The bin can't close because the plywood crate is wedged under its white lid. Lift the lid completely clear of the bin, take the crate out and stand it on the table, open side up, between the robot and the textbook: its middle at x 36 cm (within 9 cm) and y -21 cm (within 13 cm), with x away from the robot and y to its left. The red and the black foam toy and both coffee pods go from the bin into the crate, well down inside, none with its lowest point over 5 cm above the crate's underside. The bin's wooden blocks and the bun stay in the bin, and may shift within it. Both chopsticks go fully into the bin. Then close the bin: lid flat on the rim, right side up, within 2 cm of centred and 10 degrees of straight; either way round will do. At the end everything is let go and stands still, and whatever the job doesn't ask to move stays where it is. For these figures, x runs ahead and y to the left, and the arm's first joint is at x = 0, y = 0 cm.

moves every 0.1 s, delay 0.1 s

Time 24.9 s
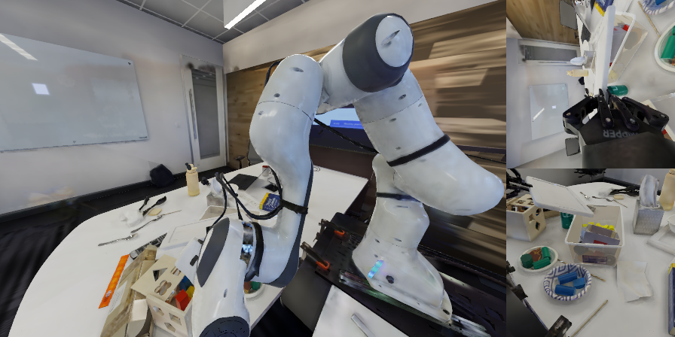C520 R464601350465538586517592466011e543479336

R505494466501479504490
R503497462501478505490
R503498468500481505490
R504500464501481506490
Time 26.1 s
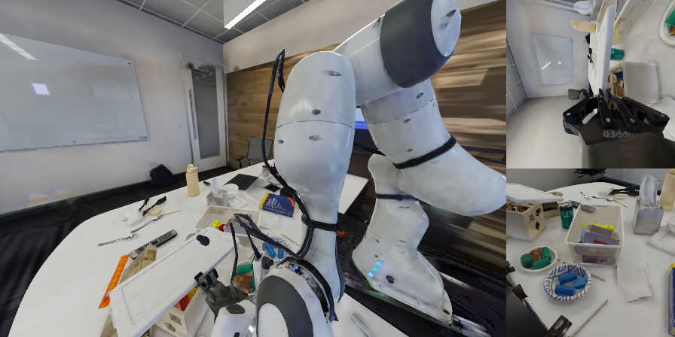C520 R465606316425526560522596486011e542482324

R496522471502493507490
R495527483501496506490
R495529493500498505490
R495530498499498504490
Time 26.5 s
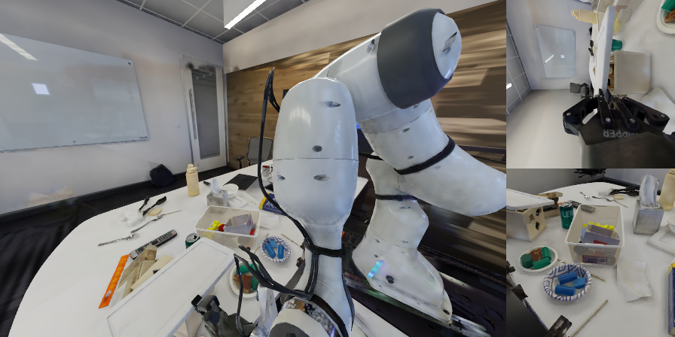C520 R465613308421523557521597489011e538489319

R495529500499498504490
R497527499498498504490
R498525498497498503490
R500524497497498503490
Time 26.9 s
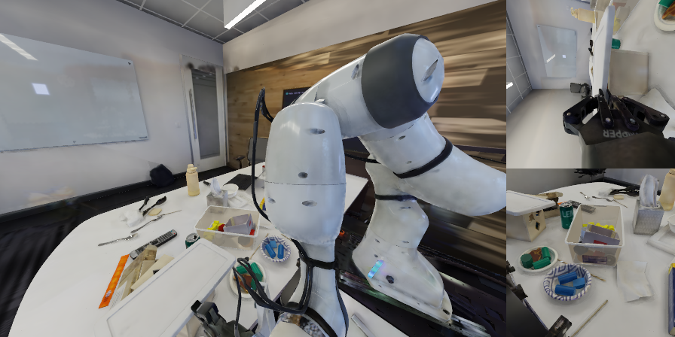C520 R464619309421521558519598490011e535495317

R500521497497498503490
R500521497498498502490
R501522497498498501490
R501522498498498501490
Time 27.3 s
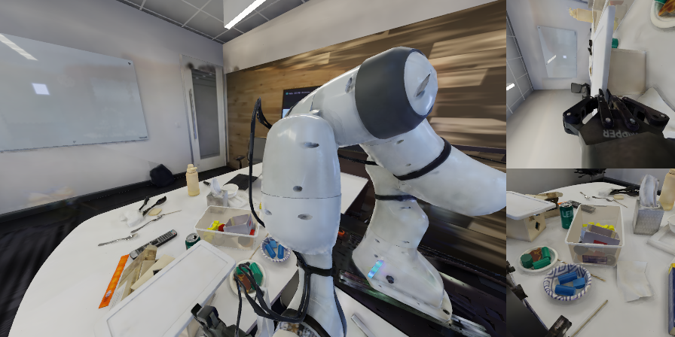C520 R464622309421520558518598490011e534498317

R501521498498498501490
R501518499498498501490
R501515499498498501490
R501513499498498501490
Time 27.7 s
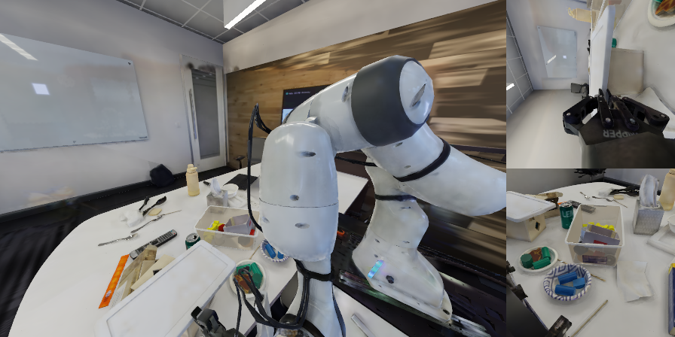C520 R464624309421520558518598490012e533500316

R501512499498498501490
R502512499498498501490
R502511499498498501490
R501508499498498500524
